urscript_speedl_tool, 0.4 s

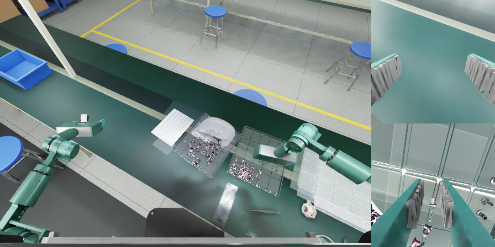R 389 827 334, 5 98 21, 97 1 -26, 21. L -456 738 502, 2 65 76, 100 -2 -1, 80. Base. Camera 842, 0 83 56, 100 0 0

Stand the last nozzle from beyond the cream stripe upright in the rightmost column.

speedl(in_tool([0.000, 0.003, 0.001, 0.00, 0.00, -0.03]), a=5) # right
rq_move(238) # right
speedl(in_tool([0.000, 0.000, 0.000, 0.00, 0.00, 0.00]), a=5) # left
rq_move(0) # left
set_base([0.000, 0.000, 0.000])
